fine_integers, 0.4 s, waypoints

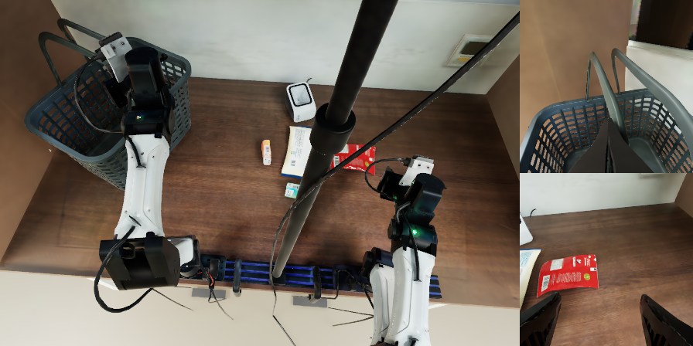R 246 -306 198, 88 -20 -42, -22 -97 -1, 65. L 325 412 430, 60 79 -12, 80 -61 -2, 0. Camera -191 47 913, 50 3 -87, 7 -100 1
24566,-30588,19808,25399,-2909,16192,6493,32451,41224,42952,-17908,-8638,-15623,0

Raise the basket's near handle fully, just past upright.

24558,-30582,19814,25399,-2907,16189,6506,33183,40950,42468,-18120,-8552,-15742,0
